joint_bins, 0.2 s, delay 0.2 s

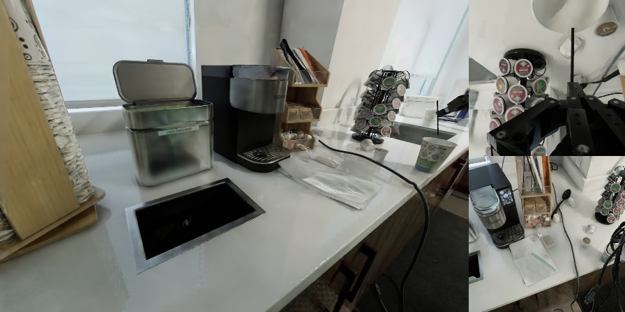R joints -46 -5 -7 -136 74 153 -101, 396 -455 208, 71 -20 -68, 28 96 0, 2. Camera 265 495 316, 74 -52 -42, -56 -83 4

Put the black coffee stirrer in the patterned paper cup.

128 135 127 127 144 127 110 0
